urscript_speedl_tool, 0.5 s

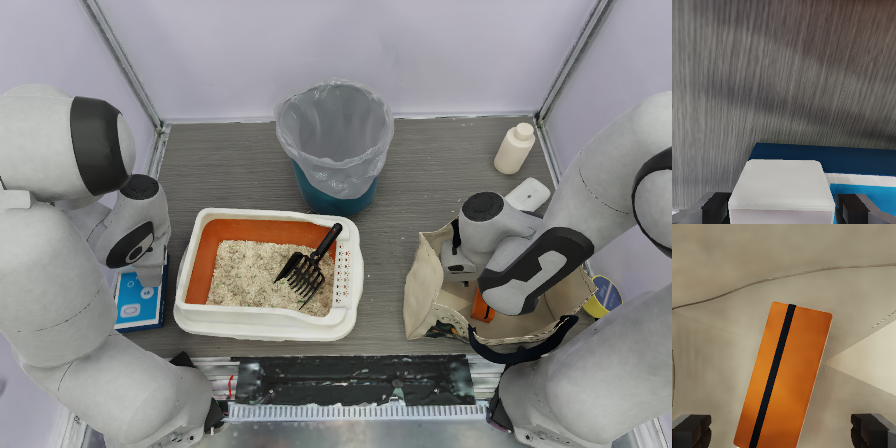R 315 891 363, 27 96 -10, -96 28 7, 78. L -462 905 442, -27 96 -5, 18 0 -98, 56. Camera 956, -2 86 50, 100 3 0

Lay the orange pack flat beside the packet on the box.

speedl(in_tool([-0.017, -0.001, 0.044, -0.16, -0.02, 0.09]), a=5) # right
rq_move(1) # right
speedl(in_tool([0.000, 0.000, 0.000, 0.00, 0.00, 0.00]), a=5) # left
rq_move(72) # left
